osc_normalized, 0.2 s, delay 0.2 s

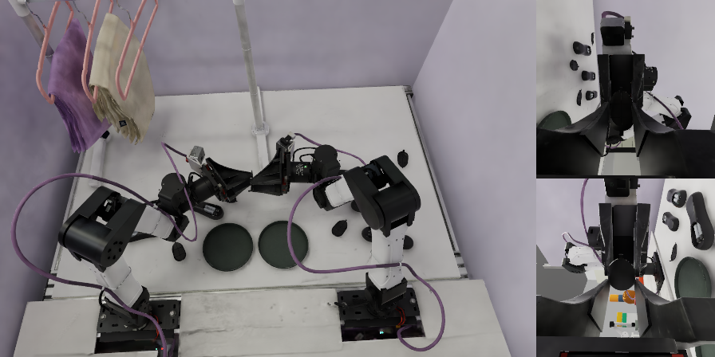R 288 -6 167, 7 100 2, 0 2 -100, 33. L 306 18 167, 53 -85 0, 0 0 100, 32. Camera -166 -26 967, 50 -1 -86, -5 -100 -1

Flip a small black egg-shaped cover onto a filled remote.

[-0.001, 0.001, -0.002, -0.002, 0.005, 0.000, 0.47, 0.000, 0.000, 0.000, 0.000, 0.000, 0.000, -0.31]
